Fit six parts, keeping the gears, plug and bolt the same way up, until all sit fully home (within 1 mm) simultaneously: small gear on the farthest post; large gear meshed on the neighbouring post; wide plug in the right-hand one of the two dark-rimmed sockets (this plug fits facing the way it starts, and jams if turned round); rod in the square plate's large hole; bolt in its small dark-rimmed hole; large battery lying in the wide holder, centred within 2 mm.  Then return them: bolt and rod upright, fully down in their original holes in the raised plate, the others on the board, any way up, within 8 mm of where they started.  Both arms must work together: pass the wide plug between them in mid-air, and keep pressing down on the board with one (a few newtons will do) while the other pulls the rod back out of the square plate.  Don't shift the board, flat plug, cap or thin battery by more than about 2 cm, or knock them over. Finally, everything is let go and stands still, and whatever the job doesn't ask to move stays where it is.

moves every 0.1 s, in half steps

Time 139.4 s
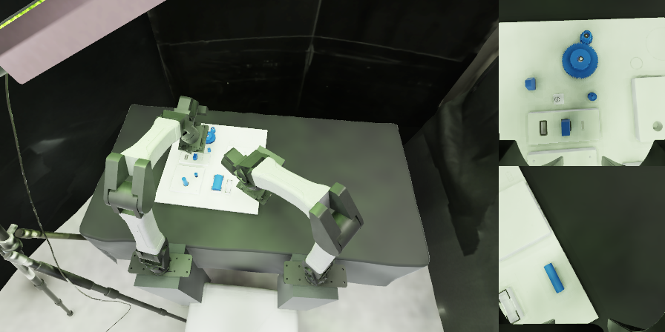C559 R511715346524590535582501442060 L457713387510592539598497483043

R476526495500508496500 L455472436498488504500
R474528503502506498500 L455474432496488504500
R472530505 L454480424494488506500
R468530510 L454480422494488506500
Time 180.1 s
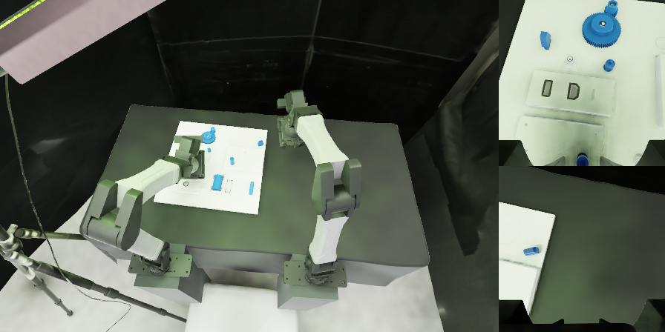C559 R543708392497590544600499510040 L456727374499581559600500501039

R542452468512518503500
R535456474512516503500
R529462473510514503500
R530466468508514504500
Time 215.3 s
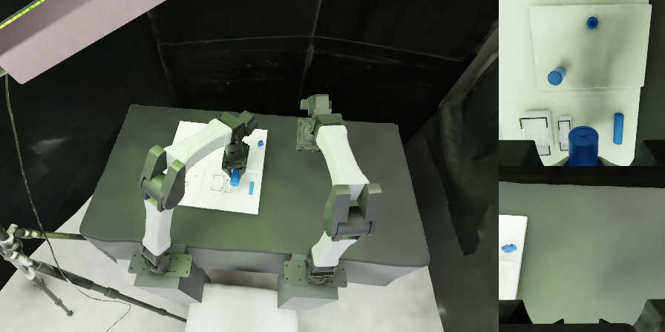C559 R555699383502587550600500495040 L494715364504599509599497486029

L540512492500494502490
L524518499
L514520505506496500490
L510528507506498498490
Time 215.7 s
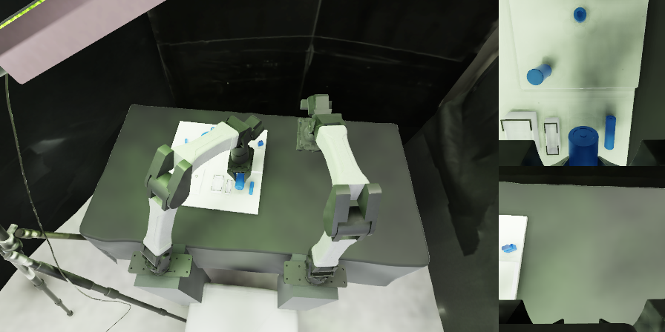C559 R555699383502587550600500495040 L498719363504600507599497488029

L506534504
L506530504
L508518508
L508516508502500502490
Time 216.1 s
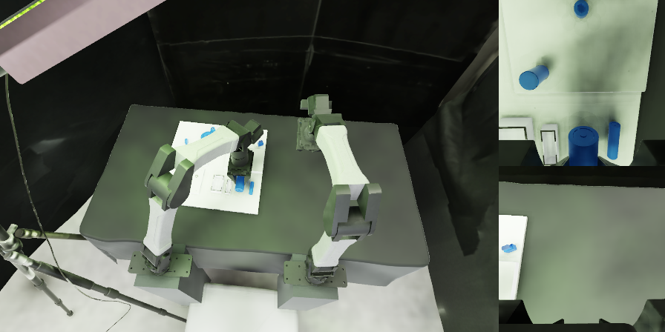C559 R555699383502587550600500495040 L498723363504600508599497488029

L506518504
L504520500500500504490
L502518500500500504490
L502518500498498506490
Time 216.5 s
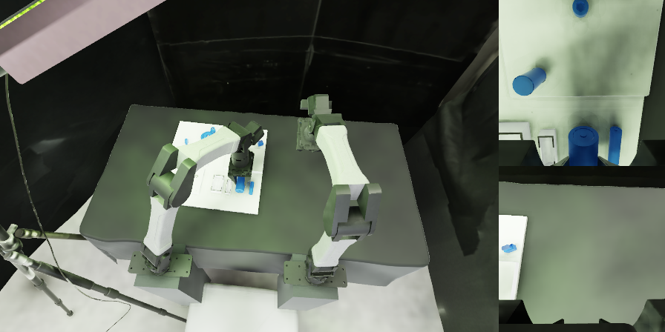C559 R555699383502587550600500495040 L498725363503600507599498488029

L502514500
L502510500
hold
hold
hold
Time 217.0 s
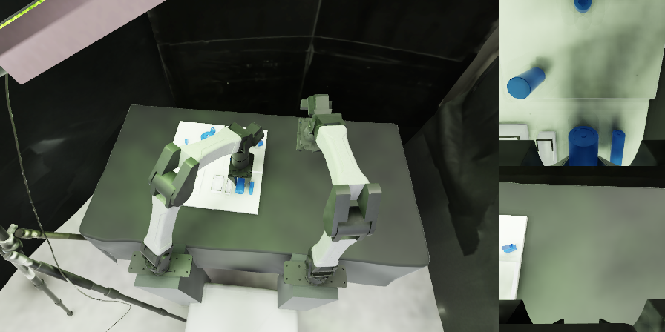C559 R555699383502587550600500495040 L498727363502600505599499489029

hold
hold
hold
hold
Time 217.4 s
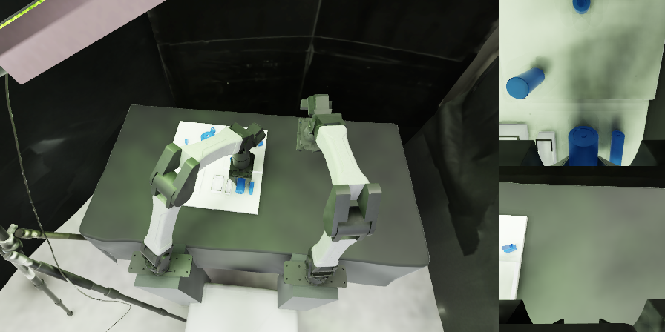C559 R555699383502587550600500495040 L498727363501600506599500489029

hold
hold
hold
L500498498500502500523
L500496498500502500523
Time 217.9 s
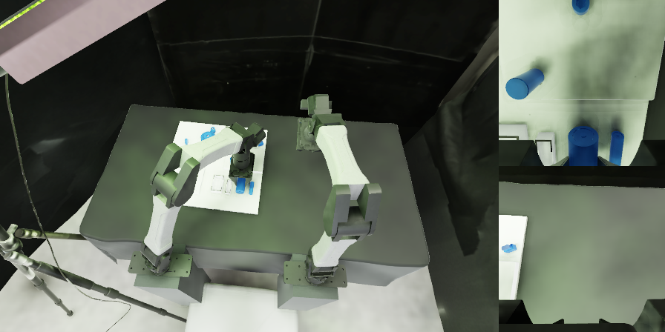C559 R555699383502587550600500495040 L498727363501600506599500489039

L500496498500502498522
L498496500
L500480502504500496500
L502464504508500494500
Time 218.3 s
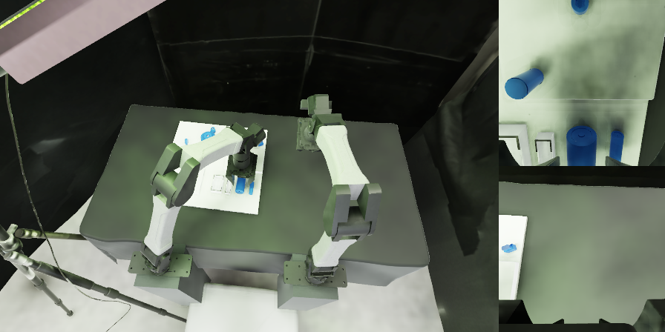C559 R555699383502587550600500495040 L498727363501600506599500488051

L504450506511500489500
L504434508515500487500
L491414516510500492500
L477400525502500498500
L464406548506504498500
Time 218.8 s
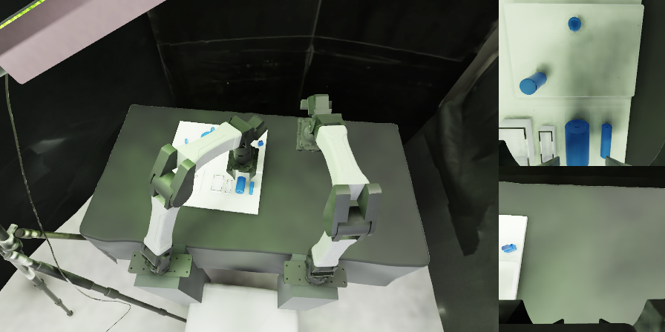C559 R555699383502587550600500495040 L500717366504599511599497488051

L449430561510506499500
L435468555506506504500
L433486557506508506500
L441492567512512503500
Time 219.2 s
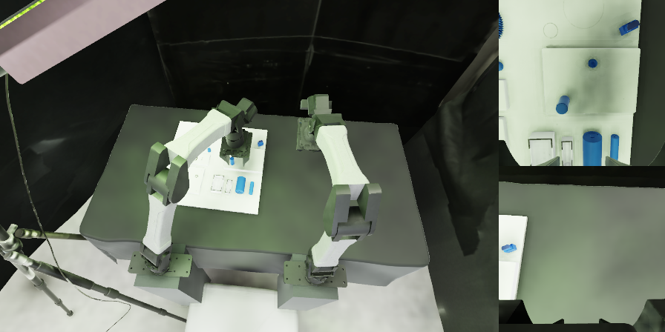C559 R555699383502587550600500495040 L494711376506598517599497487051

L446494579516514501500
L448494589520514499500
L453494600526514497500
L455494604528514497500
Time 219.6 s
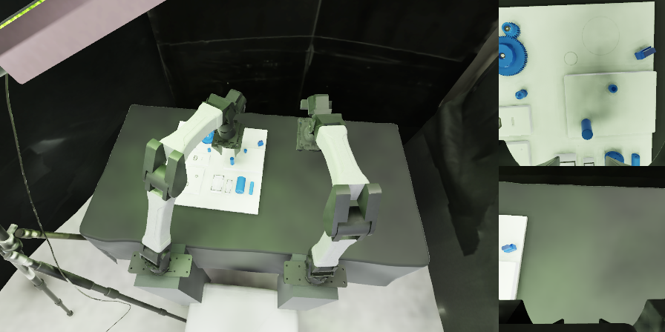C559 R555699383502587550600500495040 L486711387506597523598498482051

L470494578522512497500
L470492582522512497500
L468492586524512495500
L461492600526512495500
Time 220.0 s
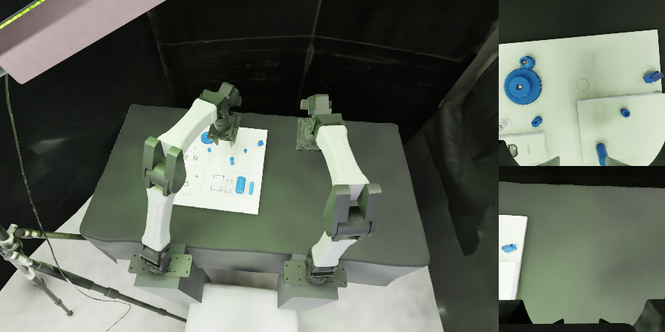C559 R555699383502587550600500495040 L482711398508595530598499478051

L466492580522508495500
L466492580522510495500
L468492582522512493500
L469492594526514493500
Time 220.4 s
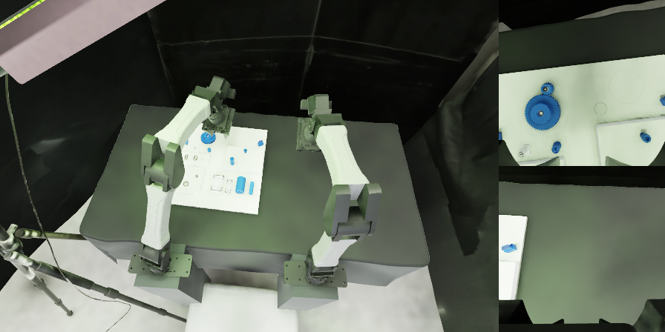C559 R555699383502587550600500495040 L477711408509592538597501476051

L461500602526514491500
L459508600526514491500
L472508580522514491500
L479512569520514491500
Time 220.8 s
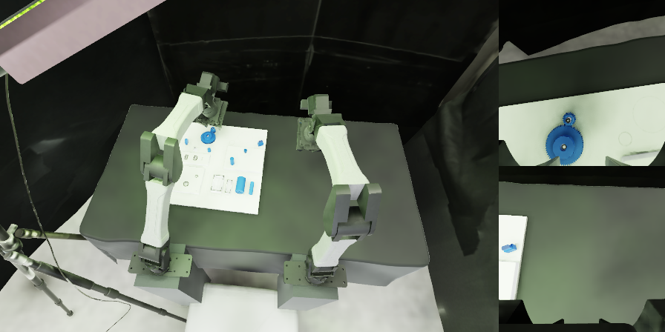C559 R555699383502587550600500495040 L470714420511588546596501473051

L487512563518514491500
L489512561518512491500
L490506547516510493500
L492508536512508493500
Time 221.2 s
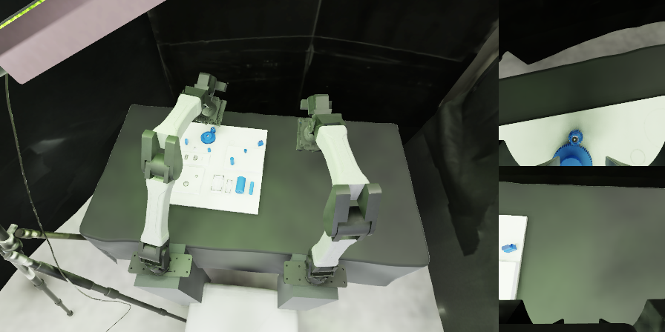C559 R555699383502587550600500495040 L469717426514586549596502470051

L493510528512508493500
L495518522508506494500
L493526516506506494500
L489532511502506496500
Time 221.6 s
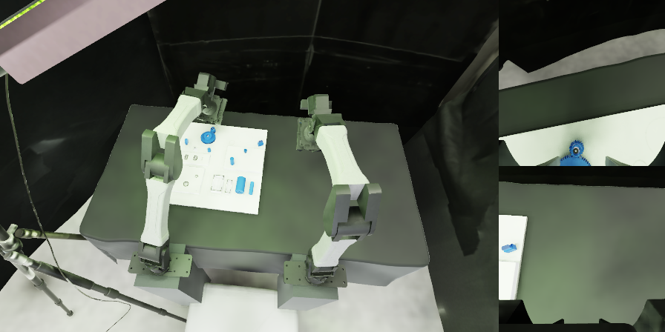C559 R555699383502587550600500495040 L470718429515583553595502469051

L488534509500506496500
L486532509500504496500
L488532507500504496500
L488528505
